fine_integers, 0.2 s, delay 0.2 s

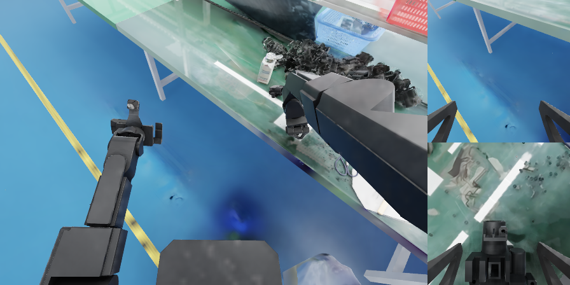R 649 -292 30, -5 -44 -89, -99 10 0, 90. L 601 269 103, 84 9 -54, 1 -99 -16, 99. Base. Camera 220 26 617, 52 1 -85, 1 -100 0
64881,-29153,2990,18509,-20531,4358,9026,60132,26890,10331,-26340,993,-14315,9926,0,0,0

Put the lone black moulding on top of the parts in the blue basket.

64904,-29000,3008,18521,-20544,4340,8297,60140,26883,10372,-26345,992,-14305,9926,10,12,3
